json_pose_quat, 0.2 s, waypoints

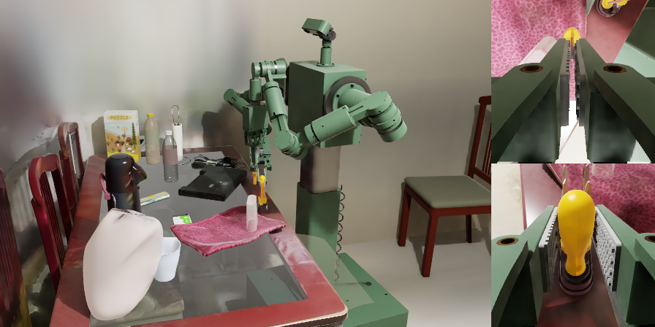R 234 -72 115, 24 78 -58, 96 -29 0, 24. L 311 48 260, -1 -2 -100, -95 -31 2, 3. Camera 943 1678 878, -32 -88 -34, -94 34 0
{"right": {"position": [0.234, -0.072, 0.115], "rotation": [0.276, -0.714, -0.526, -0.369], "gripper": 0.024}, "left": {"position": [0.311, 0.048, 0.260], "rotation": [0.011, 0.810, -0.586, 0.000], "gripper": 0.003}}

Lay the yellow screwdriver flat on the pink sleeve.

{"right": {"position": [0.234, -0.072, 0.125], "gripper": 0.000}, "left": {"gripper": 0.000}}
